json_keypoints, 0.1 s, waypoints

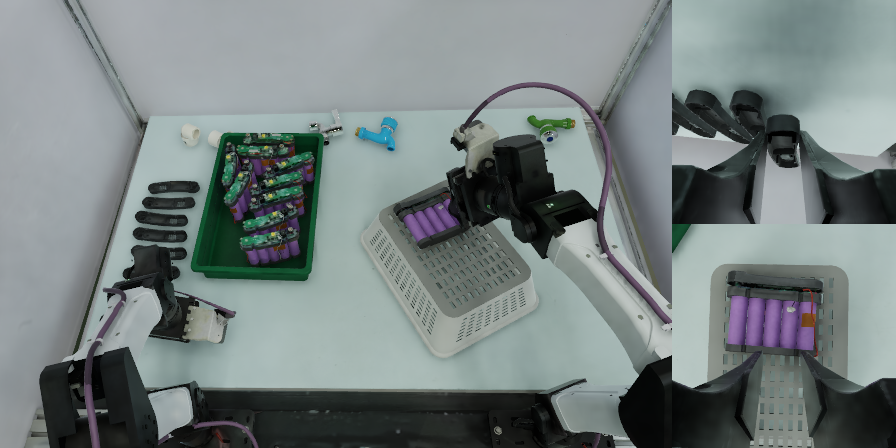R 338 -165 220, 68 39 -62, 50 -87 0, 30. L 194 416 41, 17 21 -96, -98 11 -15, 25. Camera -177 4 963, 54 6 -84, 2 -100 -6
{"right": {"points": [257.0, -211.4, 294.5, 325.9, -142.8, 219.7, 351.0, -186.6, 219.7]}, "left": {"points": [174.4, 390.8, 156.1, 172.4, 418.7, 37.3, 216.4, 413.7, 43.8]}}

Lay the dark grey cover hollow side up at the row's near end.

{"right": {"points": [257.8, -211.7, 295.0, 326.0, -143.2, 219.8, 350.9, -186.2, 219.6]}, "left": {"points": [173.4, 390.9, 156.3, 182.5, 417.2, 39.1, 202.2, 415.1, 41.9]}}
